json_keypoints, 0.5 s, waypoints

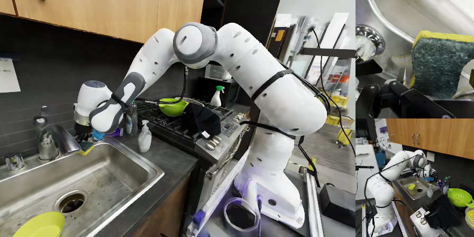R 703 340 151, 36 14 -92, -59 80 -11, 87. Camera 8 525 585, 55 -75 -38, -77 -63 12
{"arm": {"points": [659.7, 323.6, 261.6, 734.5, 297.6, 156.7, 670.8, 383.3, 145.0]}}

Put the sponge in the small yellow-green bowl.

{"arm": {"points": [666.2, 330.3, 255.0, 724.3, 327.8, 147.7, 698.1, 363.6, 142.0]}}
